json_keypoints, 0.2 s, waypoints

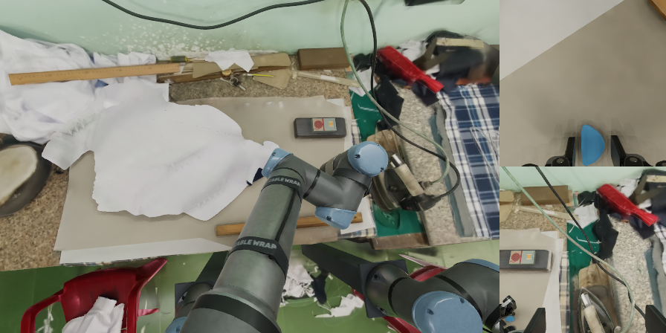R 370 -378 420, 48 -2 -87, -3 -100 0, 88. L 374 -120 17, 0 0 -100, -72 69 0, 36. Camera 291 159 748, 20 -6 -98, -9 -100 4
{"right": {"points": [312.2, -375.9, 524.7, 372.2, -324.4, 419.6, 368.4, -431.9, 419.8]}, "left": {"points": [374.6, -119.8, 137.3, 353.9, -101.0, 17.3, 394.3, -139.6, 17.3]}}

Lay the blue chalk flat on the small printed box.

{"left": {"points": [374.4, -120.2, 131.3, 353.9, -101.1, 11.3, 394.3, -139.5, 11.3]}}
